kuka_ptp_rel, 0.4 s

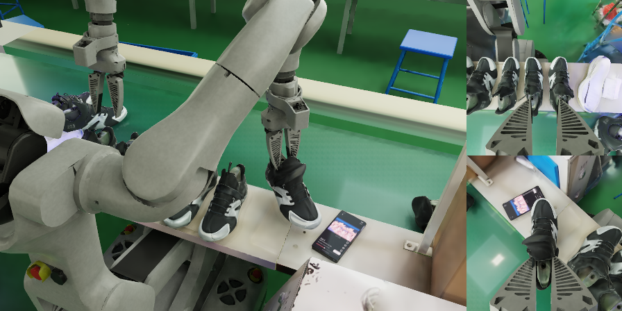R joints 50 -22 -151 -86 -79 65 -32, 484 -276 134, -8 -11 -99, -69 72 -2, 31. L joints -50 26 157 -73 -31 -76 -64, 434 235 203, -22 0 -98, -1 100 0, 57. Camera -315 -463 833, 71 30 -64, 38 -92 0

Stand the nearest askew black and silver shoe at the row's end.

R: PTP_REL {A1 1.99, A2 5.26, A3 -13.93, A4 5.34, A5 49.26, A6 2.20, A7 29.57}
R: GRIP(11.8)
L: GRIP(58.6)
